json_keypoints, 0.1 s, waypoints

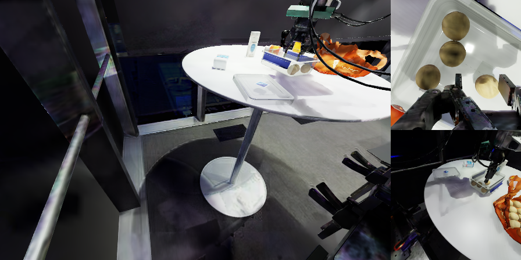R 680 -235 55, 0 0 -100, 94 33 0, 50. Camera 300 522 226, 63 -44 -64, -54 -84 4
{"arm": {"points": [680.0, -235.0, 174.8, 646.6, -246.5, 54.9, 712.6, -223.5, 54.7]}}

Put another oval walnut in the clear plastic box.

{"arm": {"points": [680.0, -234.8, 214.8, 646.6, -246.2, 94.9, 712.7, -223.6, 94.7]}}
